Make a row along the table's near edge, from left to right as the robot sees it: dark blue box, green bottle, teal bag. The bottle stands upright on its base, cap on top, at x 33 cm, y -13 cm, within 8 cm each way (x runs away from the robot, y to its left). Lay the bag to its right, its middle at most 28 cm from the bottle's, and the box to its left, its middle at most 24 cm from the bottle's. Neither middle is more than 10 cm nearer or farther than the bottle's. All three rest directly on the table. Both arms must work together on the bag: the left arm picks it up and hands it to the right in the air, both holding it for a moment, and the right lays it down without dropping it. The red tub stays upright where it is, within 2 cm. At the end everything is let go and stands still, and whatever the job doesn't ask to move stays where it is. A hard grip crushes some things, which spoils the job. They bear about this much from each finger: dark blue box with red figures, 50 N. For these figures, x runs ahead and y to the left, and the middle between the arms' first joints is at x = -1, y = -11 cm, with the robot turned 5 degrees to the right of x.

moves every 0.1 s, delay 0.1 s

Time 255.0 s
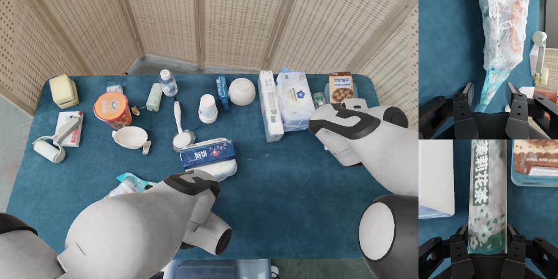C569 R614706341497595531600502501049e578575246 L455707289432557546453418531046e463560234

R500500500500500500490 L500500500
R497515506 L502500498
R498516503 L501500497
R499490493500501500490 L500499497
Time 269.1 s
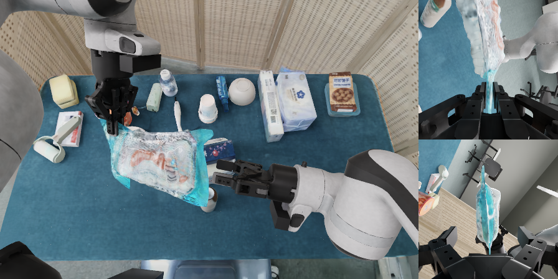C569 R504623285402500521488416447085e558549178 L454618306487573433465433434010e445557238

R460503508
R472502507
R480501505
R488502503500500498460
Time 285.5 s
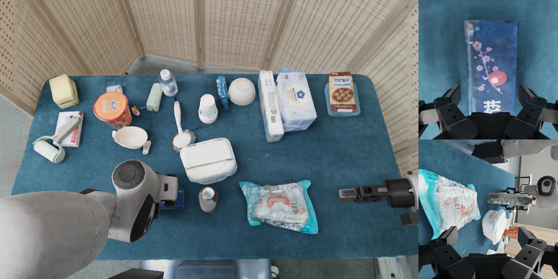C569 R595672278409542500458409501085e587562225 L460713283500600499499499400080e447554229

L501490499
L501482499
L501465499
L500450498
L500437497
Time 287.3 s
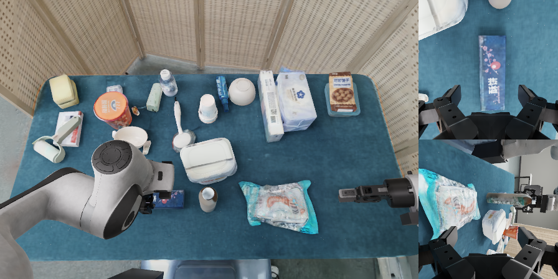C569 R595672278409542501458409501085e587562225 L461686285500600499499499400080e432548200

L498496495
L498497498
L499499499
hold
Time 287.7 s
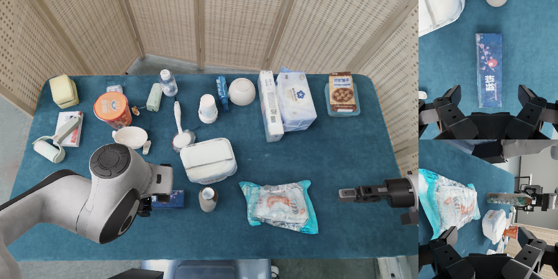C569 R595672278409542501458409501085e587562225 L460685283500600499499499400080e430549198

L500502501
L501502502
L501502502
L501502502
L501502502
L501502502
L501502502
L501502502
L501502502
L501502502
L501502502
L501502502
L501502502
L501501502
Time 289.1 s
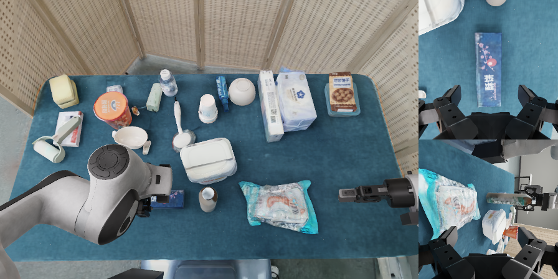C569 R595672278409542501458409501085e587562225 L460685283500600499499499400080e430549197

L501500503
L501500502
L501499502
L501500501
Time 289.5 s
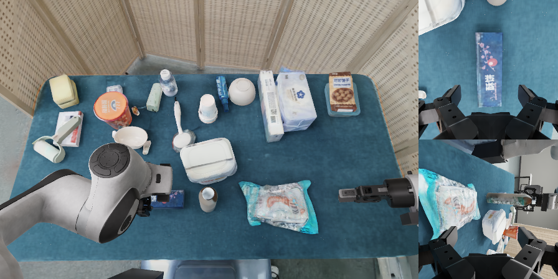C569 R595672278409542501458409501085e587562225 L460685283499600499499499400080e430548198

hold
hold
hold
hold
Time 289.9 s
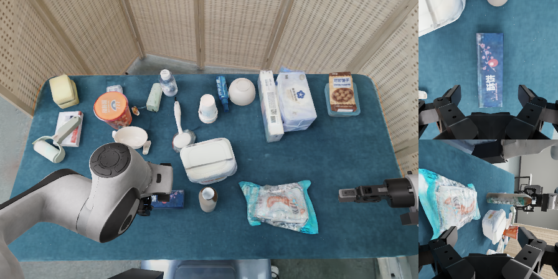C569 R595672278409542501458409501085e587562225 L460685284499600499499499400080e430548198

hold
hold
hold
hold
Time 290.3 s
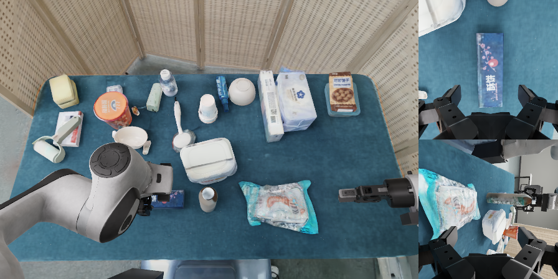C569 R595672278409542501458409501085e587562225 L460685284499600499499499400080e430548198

hold
hold
hold
hold
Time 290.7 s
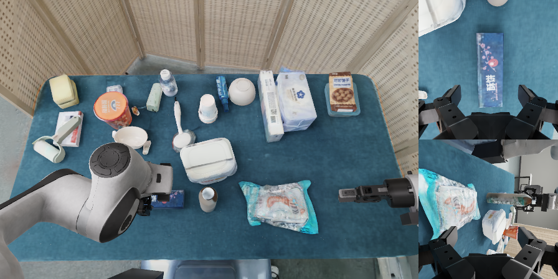C569 R595672278409542501458409501085e587562225 L460685284499600499499499400080e430548198

done
